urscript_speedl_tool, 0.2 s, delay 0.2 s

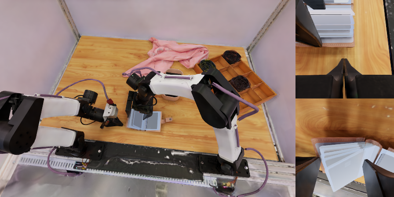R -57 688 307, -29 96 1, 95 29 -9, 71. L -126 692 264, 90 43 -11, -11 -2 -99, 0. Camera 714, 0 86 50, 100 0 0

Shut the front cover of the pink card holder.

speedl(in_tool([-0.011, 0.010, -0.005, 0.19, -0.04, -0.01]), a=5) # right
rq_move(57) # right
speedl(in_tool([0.013, 0.002, 0.030, -0.04, -0.02, 0.00]), a=5) # left
rq_move(255) # left
